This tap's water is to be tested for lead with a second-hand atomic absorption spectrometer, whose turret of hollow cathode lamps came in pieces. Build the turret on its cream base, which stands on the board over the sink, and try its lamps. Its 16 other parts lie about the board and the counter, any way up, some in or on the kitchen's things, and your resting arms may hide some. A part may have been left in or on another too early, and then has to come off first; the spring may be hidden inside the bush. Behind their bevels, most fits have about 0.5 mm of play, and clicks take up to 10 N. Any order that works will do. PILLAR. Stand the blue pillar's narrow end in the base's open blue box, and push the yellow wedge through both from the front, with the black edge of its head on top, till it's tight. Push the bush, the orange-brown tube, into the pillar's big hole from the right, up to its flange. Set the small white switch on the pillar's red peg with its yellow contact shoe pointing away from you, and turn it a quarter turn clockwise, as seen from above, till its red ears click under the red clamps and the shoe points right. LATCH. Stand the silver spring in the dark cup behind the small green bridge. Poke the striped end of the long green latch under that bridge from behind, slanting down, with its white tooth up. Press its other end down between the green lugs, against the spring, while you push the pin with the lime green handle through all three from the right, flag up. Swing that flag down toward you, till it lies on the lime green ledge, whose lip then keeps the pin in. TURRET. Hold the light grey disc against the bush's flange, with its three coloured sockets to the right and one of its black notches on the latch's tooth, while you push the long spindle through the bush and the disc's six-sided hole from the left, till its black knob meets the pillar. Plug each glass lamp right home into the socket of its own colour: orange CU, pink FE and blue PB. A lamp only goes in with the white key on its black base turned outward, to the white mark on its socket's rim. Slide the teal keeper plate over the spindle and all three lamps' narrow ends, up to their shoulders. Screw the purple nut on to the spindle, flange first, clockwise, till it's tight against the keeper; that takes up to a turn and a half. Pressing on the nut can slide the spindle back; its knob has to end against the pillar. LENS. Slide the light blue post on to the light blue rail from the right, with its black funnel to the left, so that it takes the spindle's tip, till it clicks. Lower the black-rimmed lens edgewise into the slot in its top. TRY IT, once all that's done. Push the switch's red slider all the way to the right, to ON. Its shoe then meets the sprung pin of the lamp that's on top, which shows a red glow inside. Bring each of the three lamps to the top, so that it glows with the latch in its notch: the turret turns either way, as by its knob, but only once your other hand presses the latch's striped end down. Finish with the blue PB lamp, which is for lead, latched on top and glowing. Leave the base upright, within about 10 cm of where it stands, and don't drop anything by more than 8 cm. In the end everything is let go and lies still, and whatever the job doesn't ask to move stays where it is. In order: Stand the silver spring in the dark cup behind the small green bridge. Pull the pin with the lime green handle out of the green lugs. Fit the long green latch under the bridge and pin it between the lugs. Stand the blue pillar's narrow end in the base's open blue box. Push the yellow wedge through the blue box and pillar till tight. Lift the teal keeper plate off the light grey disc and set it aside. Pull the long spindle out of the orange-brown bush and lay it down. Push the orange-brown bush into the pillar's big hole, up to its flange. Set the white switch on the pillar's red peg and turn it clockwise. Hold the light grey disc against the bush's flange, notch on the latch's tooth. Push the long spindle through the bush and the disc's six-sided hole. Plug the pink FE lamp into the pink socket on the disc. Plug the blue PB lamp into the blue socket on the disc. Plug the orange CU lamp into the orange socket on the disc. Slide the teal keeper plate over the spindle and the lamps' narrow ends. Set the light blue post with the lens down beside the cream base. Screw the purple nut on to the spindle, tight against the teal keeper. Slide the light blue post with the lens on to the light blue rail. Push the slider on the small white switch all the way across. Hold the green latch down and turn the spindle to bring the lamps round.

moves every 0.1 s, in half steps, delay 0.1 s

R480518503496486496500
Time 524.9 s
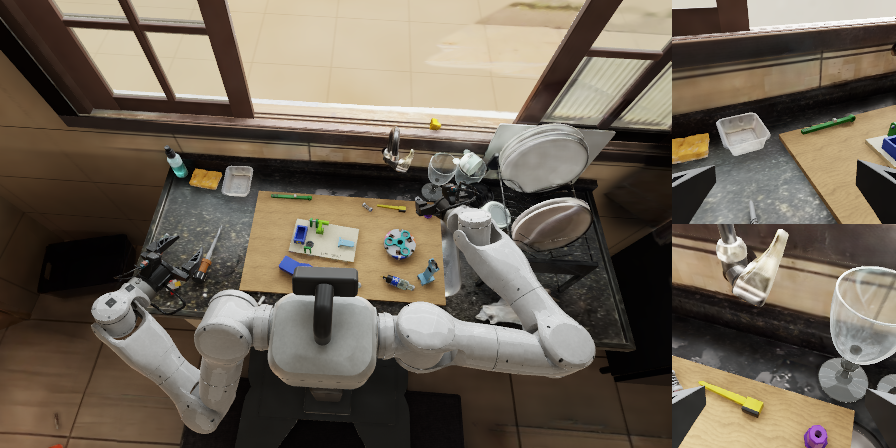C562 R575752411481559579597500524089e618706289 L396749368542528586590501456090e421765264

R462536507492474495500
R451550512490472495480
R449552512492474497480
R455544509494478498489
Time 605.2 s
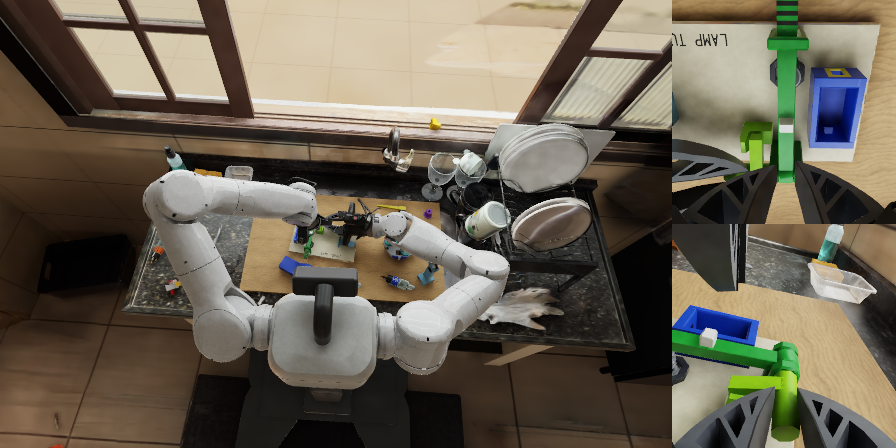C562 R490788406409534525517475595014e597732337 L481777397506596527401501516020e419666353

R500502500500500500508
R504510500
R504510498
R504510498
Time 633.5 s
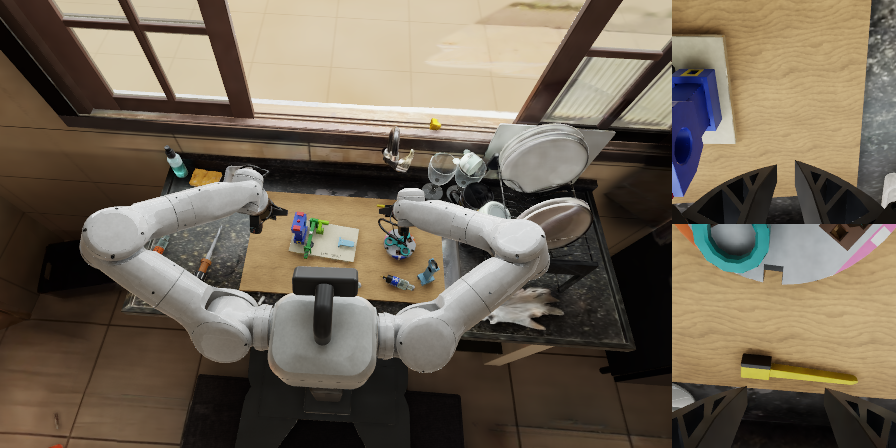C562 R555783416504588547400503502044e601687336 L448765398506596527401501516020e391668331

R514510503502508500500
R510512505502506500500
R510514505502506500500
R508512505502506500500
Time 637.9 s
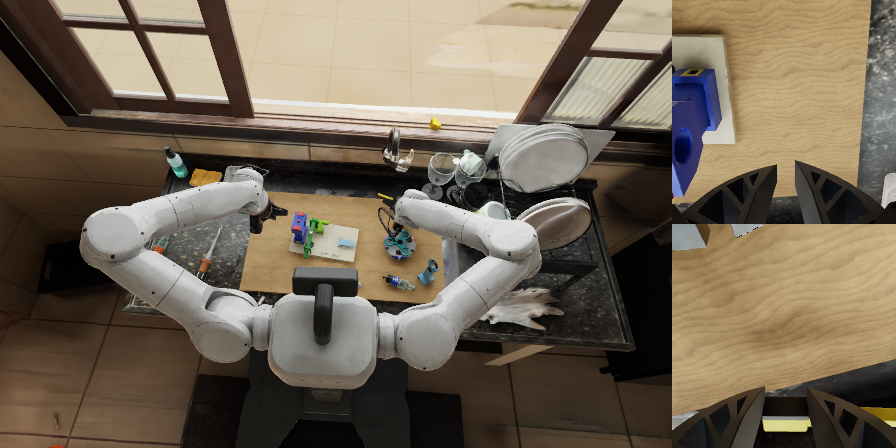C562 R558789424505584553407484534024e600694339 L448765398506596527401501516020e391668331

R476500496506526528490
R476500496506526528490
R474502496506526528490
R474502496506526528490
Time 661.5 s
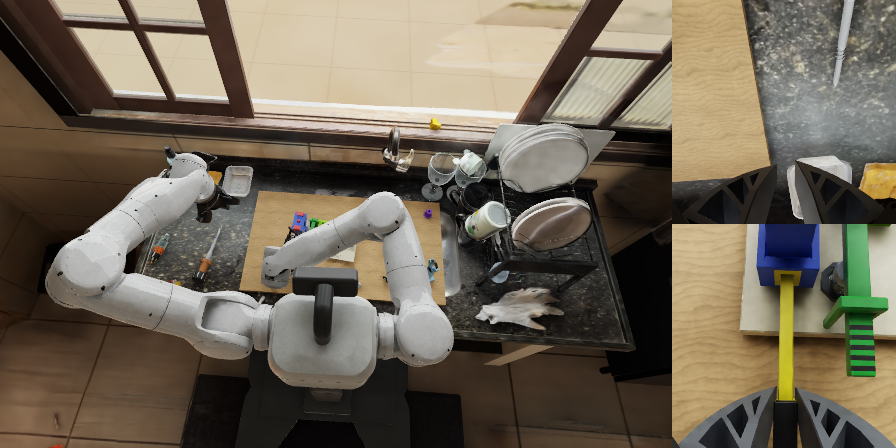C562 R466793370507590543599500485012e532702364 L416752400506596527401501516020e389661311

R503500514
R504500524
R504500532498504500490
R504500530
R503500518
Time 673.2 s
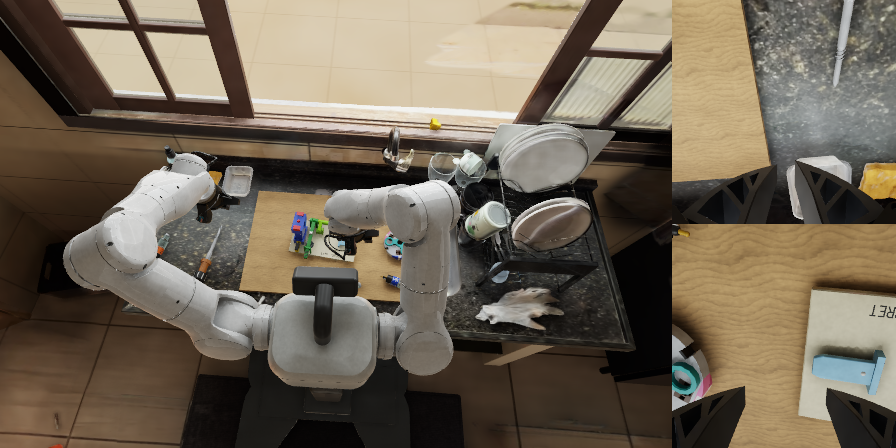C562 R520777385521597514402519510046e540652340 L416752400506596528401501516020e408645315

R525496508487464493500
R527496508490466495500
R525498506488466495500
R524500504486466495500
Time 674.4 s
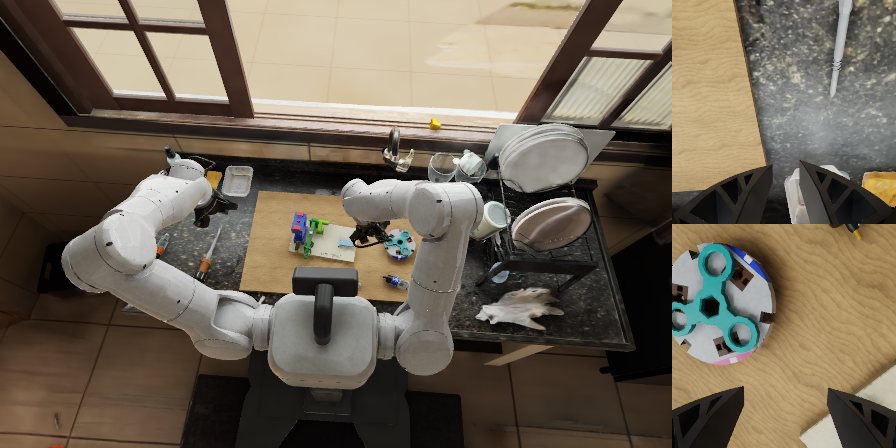C562 R532775388523597507421523444047e551653341 L414755397506596527401501517025e407645314

R504500502496492500500 L487514481
R502502500496490500500 L485514481
R502500502498492500500e492498499 L487514481
R502500500496492500500e486496497 L487514483500502500510
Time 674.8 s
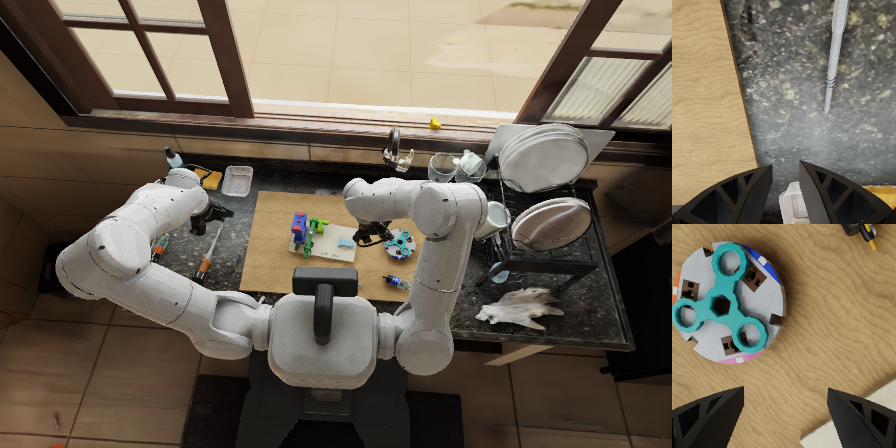C562 R533775388523597506424522438047e553654342 L411759392506596527401501517026e405646311

R508498503498490498500 L487514483500502500510
R508500503498490498500 L487514481500500500506
R506500502496492498500 L489514481
R502502500496492500500e484496499 L487514481
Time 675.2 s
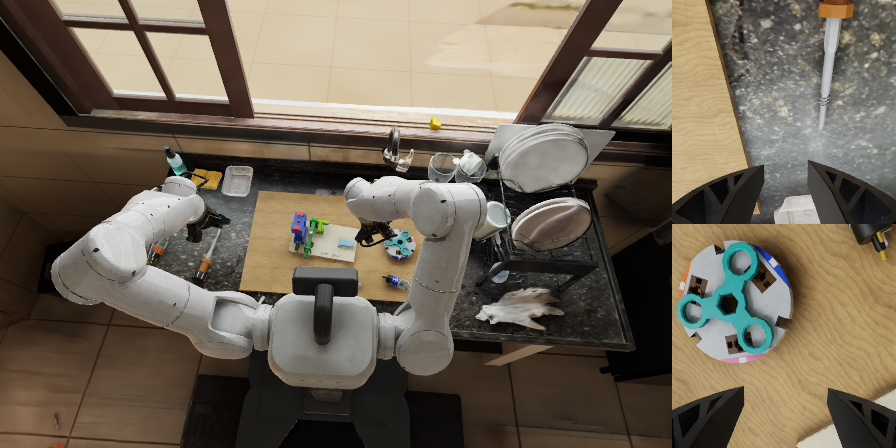C562 R534775388524597506429522433047e552653341 L408762389505596526402501518035e403647310

R502500504496490500500e478494496 L487514481e483510483
R508498505498490496500 L487514481e483510483
R508498505498492498500 L489512483
L493506490
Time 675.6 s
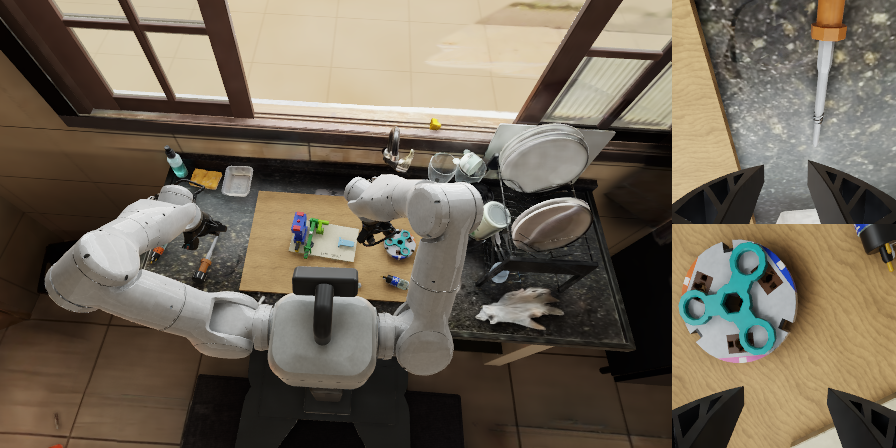C562 R535775389524597505434520427047e550653341 L405765384505596526402500518035e401648307

R500500500498496500500e475494494 L493506490500502500509
R500502500498494500500e465492492 L491508489500502500509
R508498505500494498500 L491510487500502498506
R506498504498494498500 L493508488
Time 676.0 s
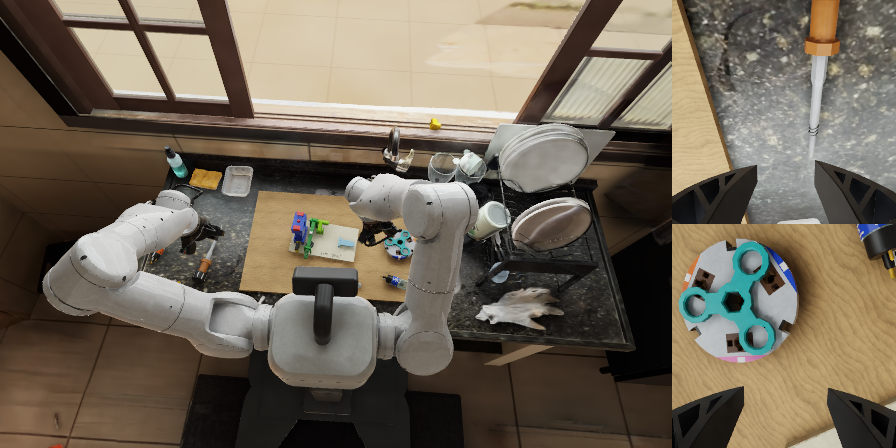C562 R535775388524597504437518425047e548652340 L403767382505596526402500519043e400649306

R504498504 L493508490
R502500504500496500500e473496494 L493506490
R500502502498496500500e465494492 L495506492
R506498504500494496500 L495504492
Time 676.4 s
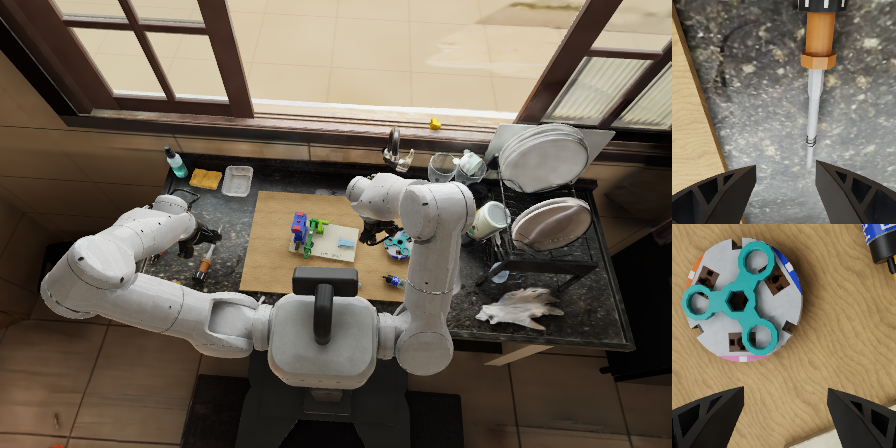C562 R535775388523597503439517422047e546652340 L402769380506596526402501519044e399650305

R504498504 L496504494
R502500502500498500500 L496504494
R502500500498496500500 L498502494
Re475498494 L498502494
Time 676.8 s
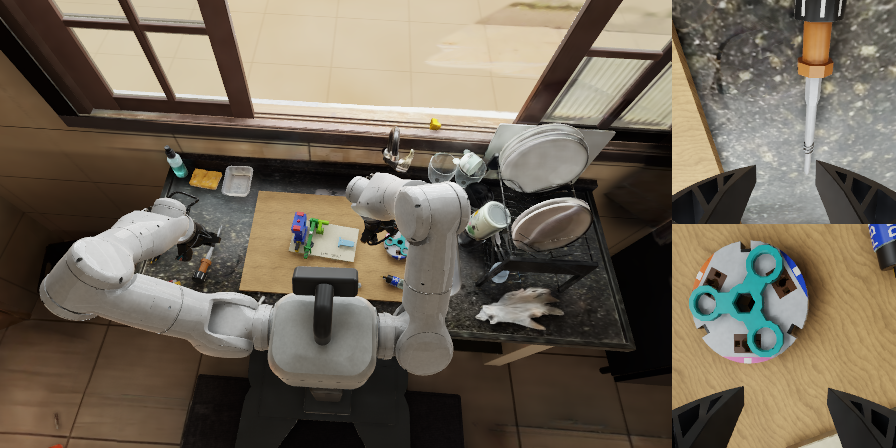C562 R536774389524597504442518421047e543651339 L401770378506596526402501519044e398650305

Re470496494 L498502496
R506498504500496498500 L498502496
L498502496
L498502496
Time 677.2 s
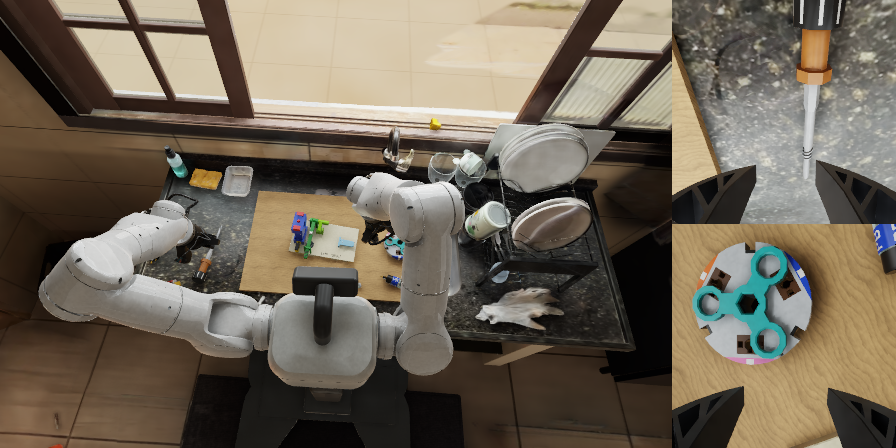C562 R536774389525597504443518420047e541651338 L400771377506596526402501519044e398650304

R500502498498496500500 L498502496
Re478498496 L498502496
Re478498496 L498502496
R504496502500496498500 L498502496
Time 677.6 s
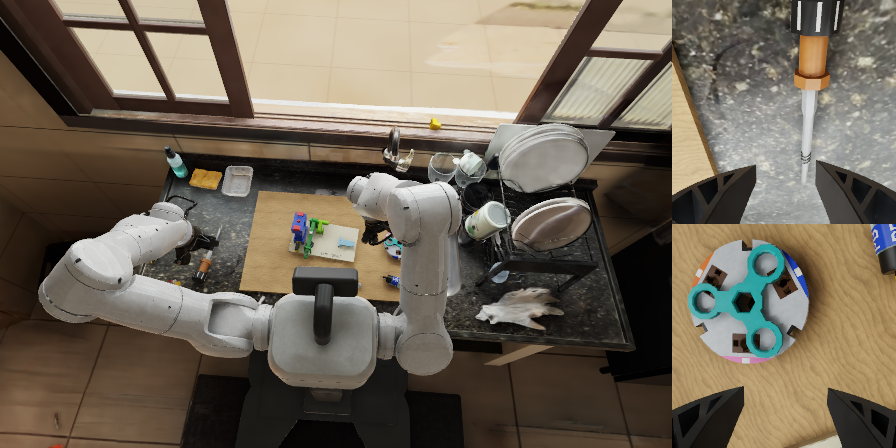C562 R536775389524597503444517419047e540651338 L400772376506596526402501519044e398650304

L498502496
R500500500
hold
hold
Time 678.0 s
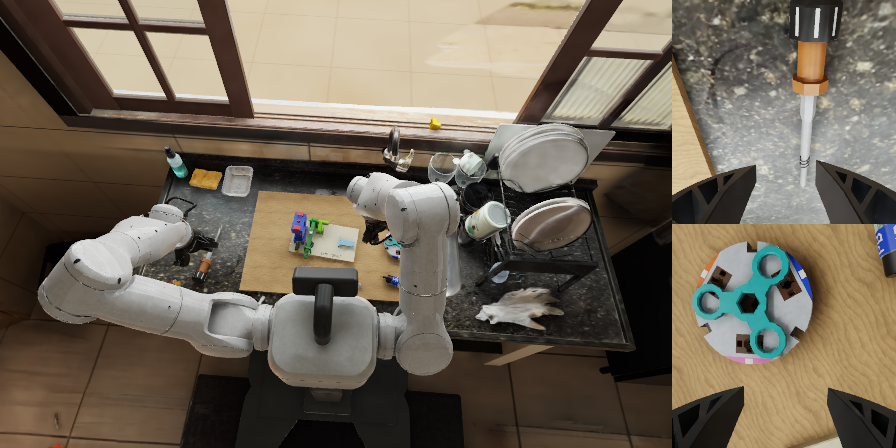C562 R536775389524597504445517418047e539651338 L399772376506596526402501519044e398650304

hold
hold
R502500502498494500500 L493506492
R504500502496490500500 L487514483
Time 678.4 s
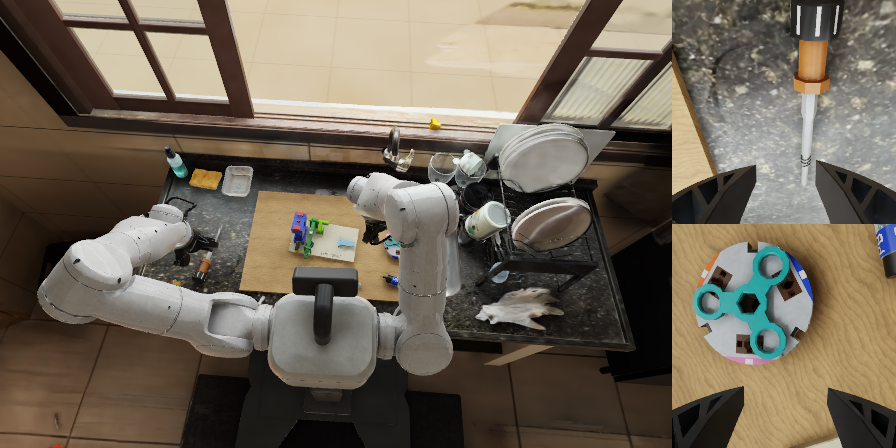C562 R537775389525597504446517417047e539651338 L399772375506596526402501519044e398650304

R504500502496492500500 L484518479
R504500500496492500500 L486516479500502500500
R502500500496492500500 L488516479
R504502500496492500500e494502502 L488516479
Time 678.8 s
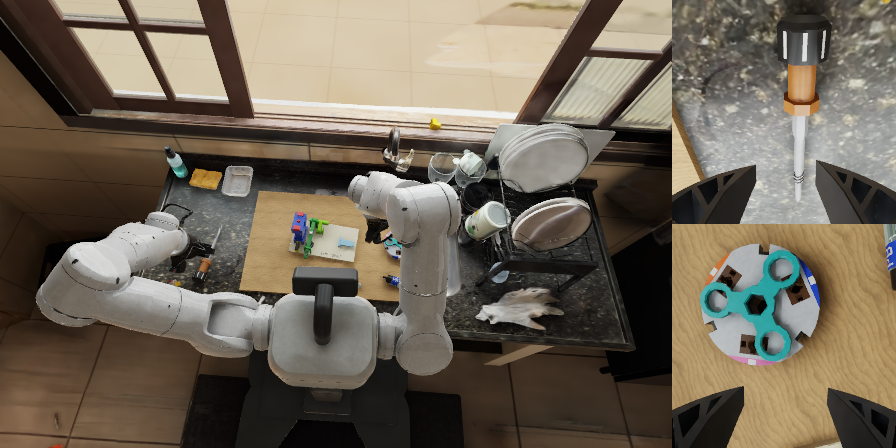C562 R538774389525597503452515413047e539651338 L396776372506596526402500520044e397651303

R504502500496490500500 L488518479
R506502502496490498500 L487516481
R504500502496490498500 L489518483
R502502500496490498500 L491518487
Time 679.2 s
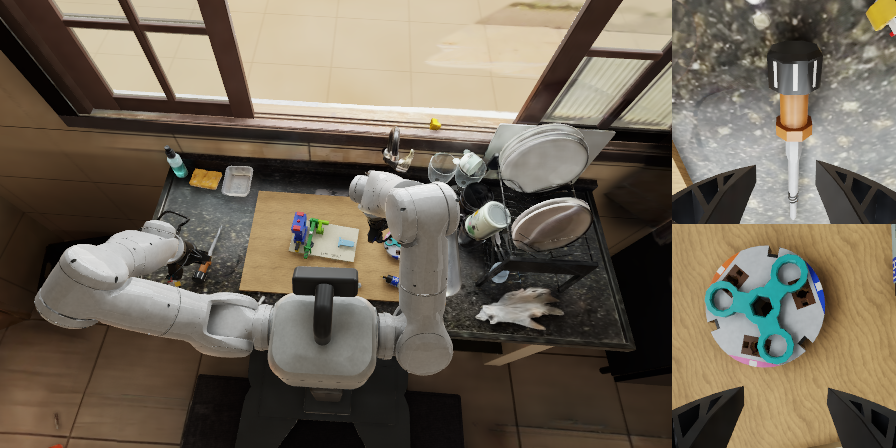C562 R538774389525597502459512410047e539651338 L393779368506596526402501520044e396652302

R502502500496492500500 L493520488498500500500
R502502500496492500500 L491520489
R504502500496492500500 L491516491
R502502500496494500500 L491514491
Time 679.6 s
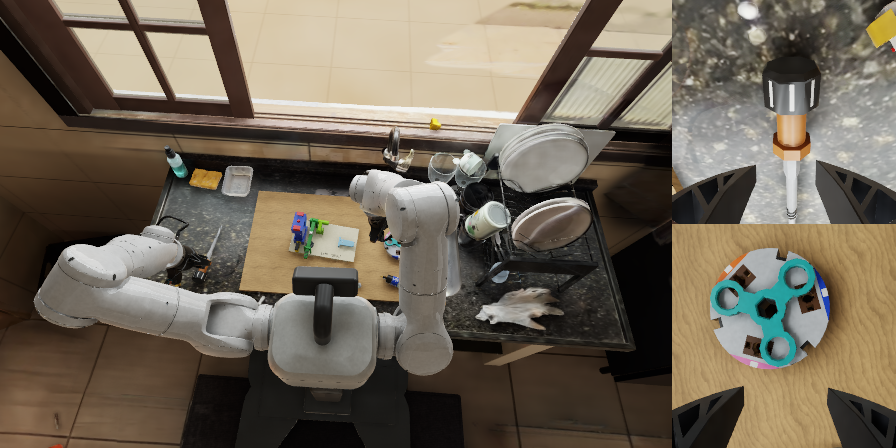C562 R539774389525597501465510407047e539651338 L392782366506596526402501521044e395653303

R502502500498494500500 L491514493
R502502500498494500500 L491514493
R504502498498494500500 L491512493
L493510492
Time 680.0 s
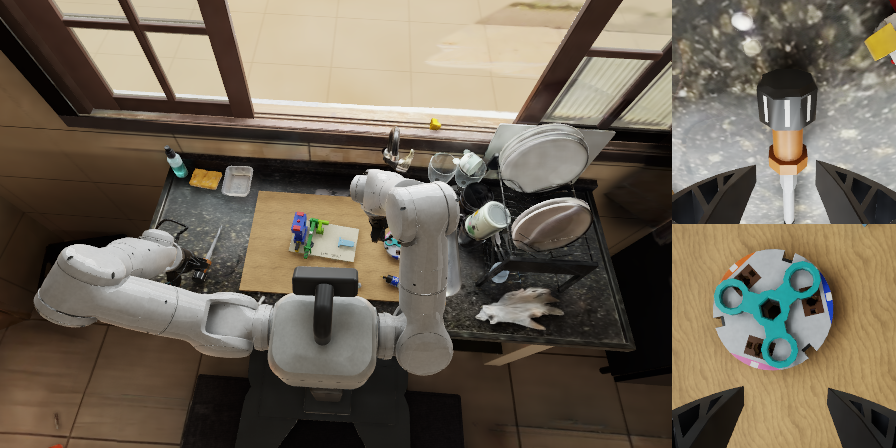C562 R539774390525597501469509405047e539651339 L391785364506596526402501521044e393654303

R502502498498498500500 L494506496
R504500500494488500500 L496504498
R506500502490480501500 L496502498
R508500501490478499500
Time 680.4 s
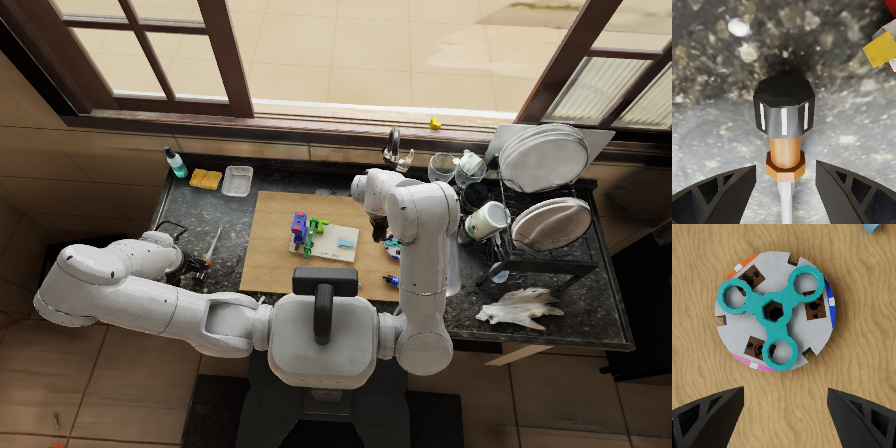C562 R540774390525597500476506403047e539651339 L391785364506596526402501520044e393654304

R506500502494486498500
R502504500498494500500
R502508500498496500500
R504508500498494500500
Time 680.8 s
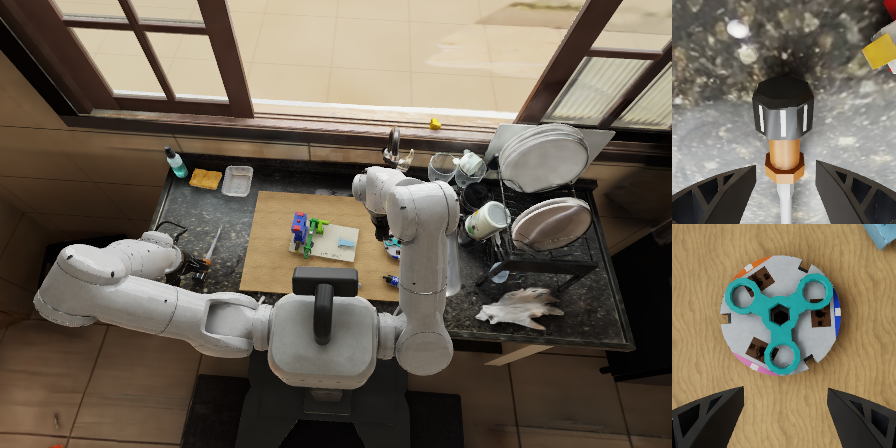C562 R541774390526597498484503401047e540652340 L390786364506596526402501520044e393654304

R504508500498494500500
R504508498498494500500
R504508498
R504508498496496500500
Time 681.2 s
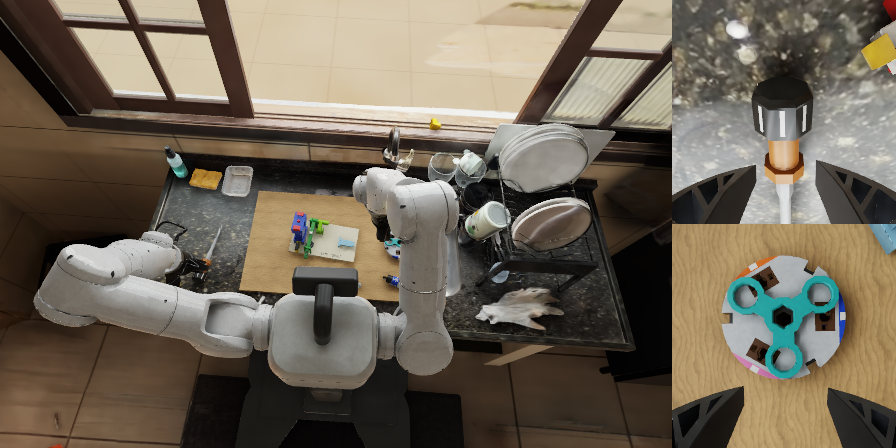C562 R541775390526597499488502401047e540653340 L390786364506596526402501520044e393654304

R504510498496494500500
R504508500
R504504500
hold
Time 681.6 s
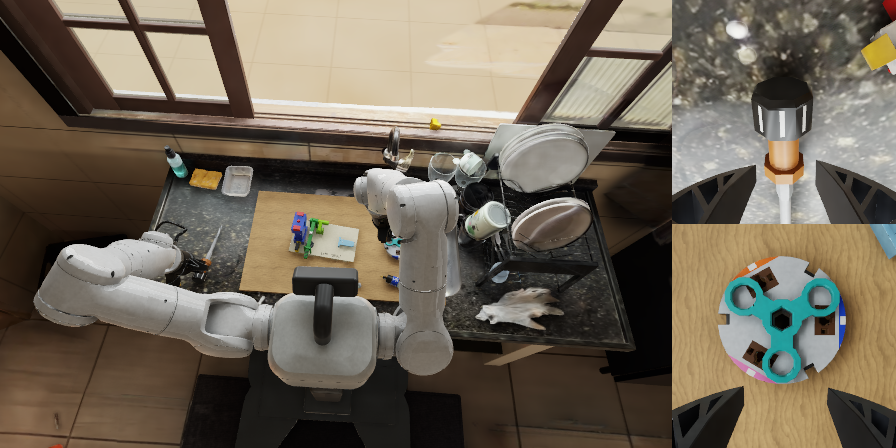C562 R542776390526597497490500400047e540654342 L390786363506596526402501520044e393654304

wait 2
R506526500
R512544501
R514546497
R510536501
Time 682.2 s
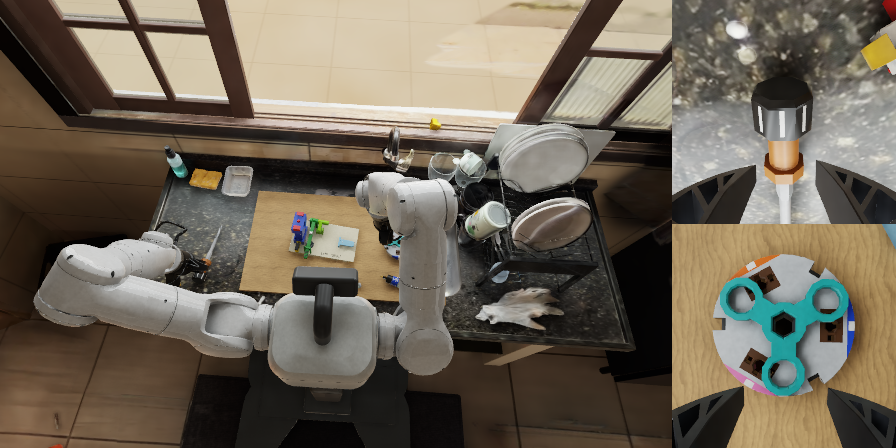C562 R544782390526597498491500400047e540656344 L390786363506596526402501520044e393654304

R506522500
R506518500
R506518500
R504518500
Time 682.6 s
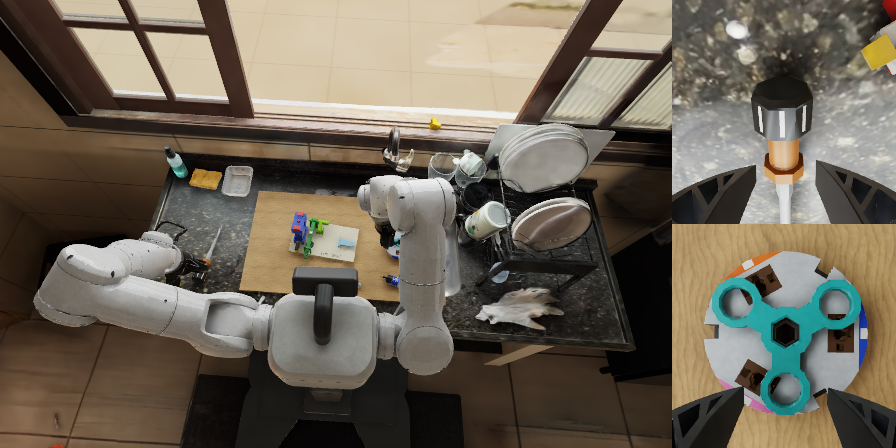C562 R545787390526597498491500400047e541659347 L390786363506596526402501520044e393654304

R502510500
R502510500
R504512500
R504514500
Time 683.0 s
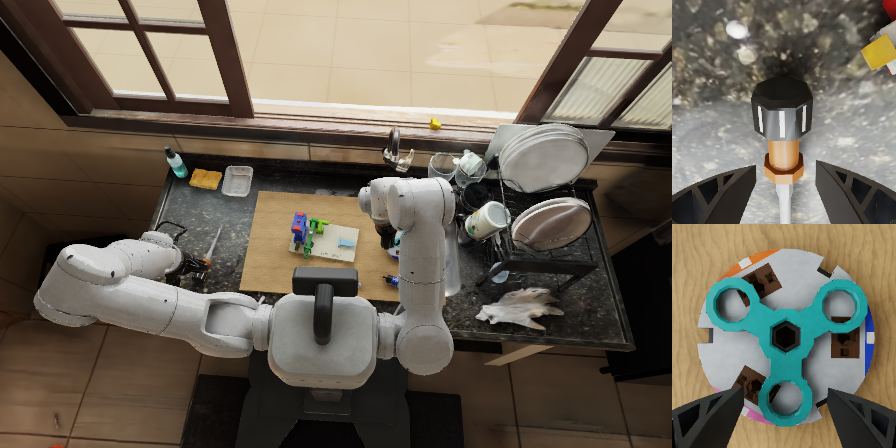C562 R546789390526597497491500400047e541661348 L390786363506596526402501520044e393654304

R504514500
R502510500
R500504500500500500460e490502501
R500500502502500500460
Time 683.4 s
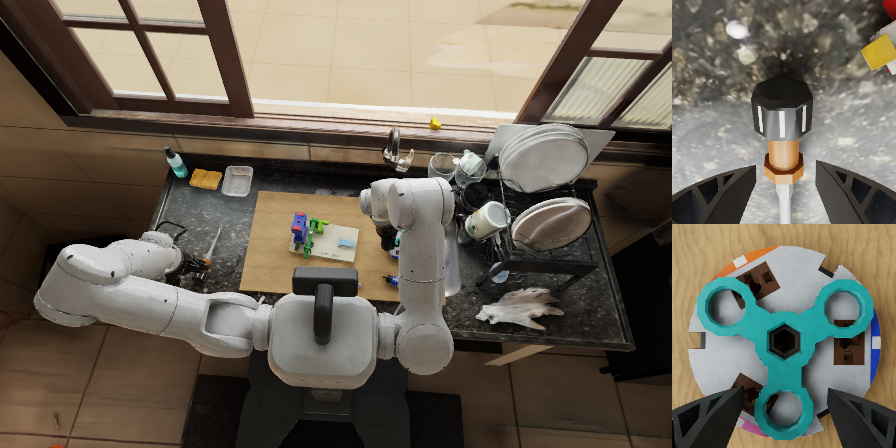C562 R546792390526597497491500400041e541662350 L390786363506596526402501520044e393654304

R502500500500500498467
R502500500500500498471
R502500500500500498471
R500500498500500500471
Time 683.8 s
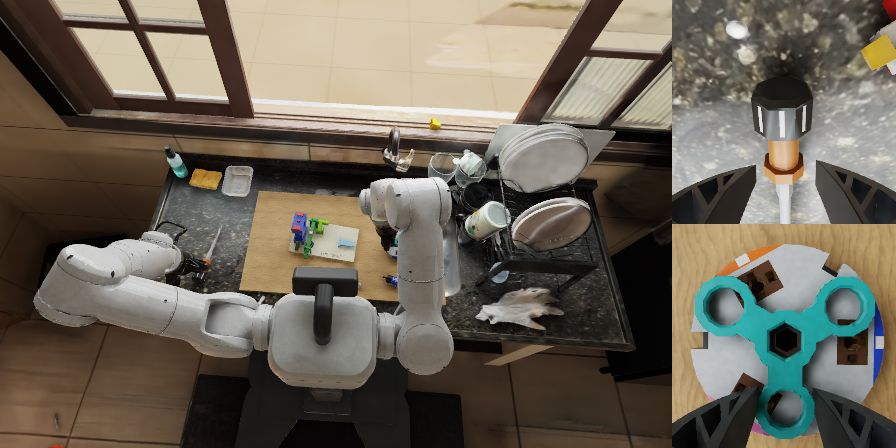C562 R546792390526597498491500400031e540662349 L390786363506596526402501520044e393654304

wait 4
R500474500
R500450500
R507420491
R512404477
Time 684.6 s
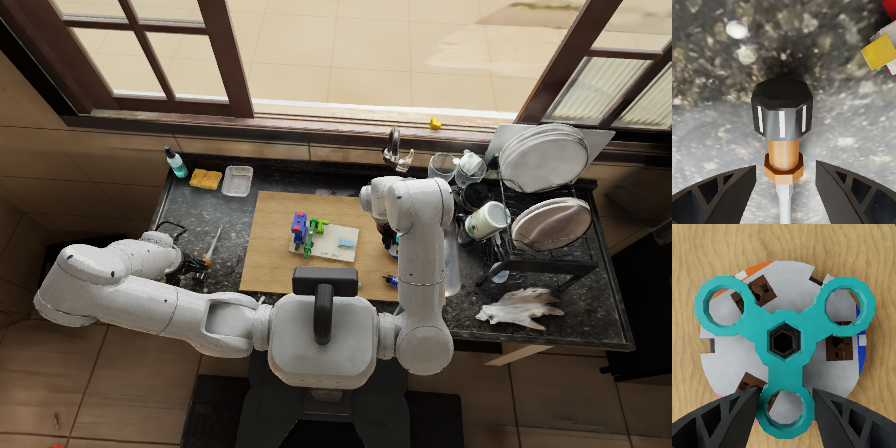C562 R547785389526596497491500400031e540657345 L390786363506596526402501520044e393654304

R509394481
R503392490500498502490e491446424
R481428521e479478465
R467462546500496500490
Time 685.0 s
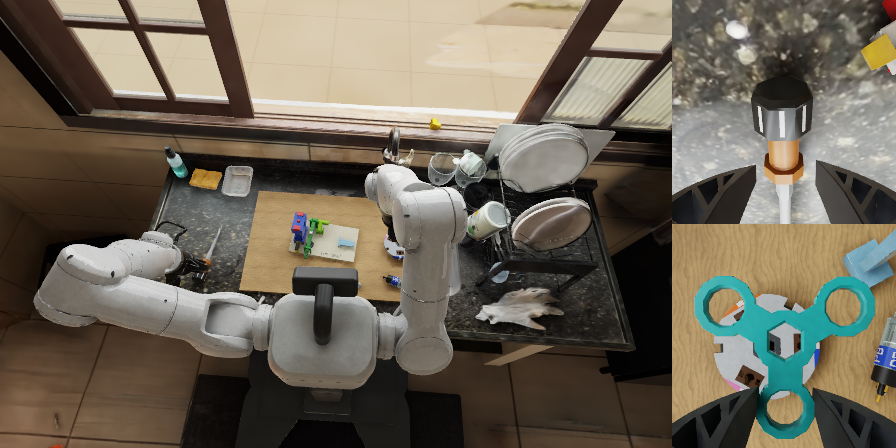C562 R548765386525597497491499400031e540647333 L390786363506596526402501520044e393654304

R463484545
R465510545
R465534545
R463546545500496500490
